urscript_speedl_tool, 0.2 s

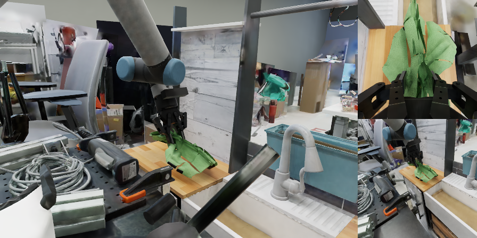R -10 299 800, 27 89 -37, -80 -1 -60, 36. Camera 505, 0 28 96, 100 0 0

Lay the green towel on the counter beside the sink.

speedl(in_tool([0.004, -0.003, 0.007, 0.00, 0.00, 0.00]), a=5)
rq_move(254)
